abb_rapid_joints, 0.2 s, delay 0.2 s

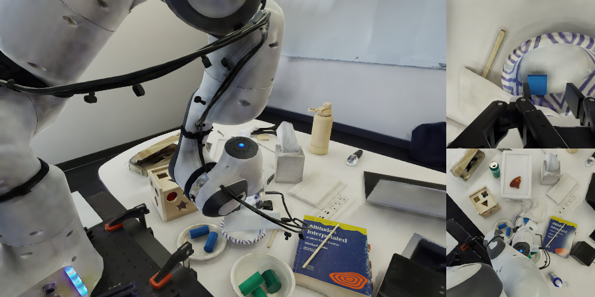R joints -42 46 17 -144 -23 202 -54, 462 -75 78, 34 20 -92, -68 73 -10, 43. Camera -21 -459 622, 63 64 -44, 70 -71 -2
MoveAbsJ [-42.2,46.3,16.6,-143.6,-23.4,202.3,-53.9], vmax, fine, tool0;
g_MoveTo 43.1;

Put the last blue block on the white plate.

MoveAbsJ [-42.1,48.6,17.5,-141.5,-24.0,202.5,-55.2], vmax, fine, tool0;
g_MoveTo 42.6;
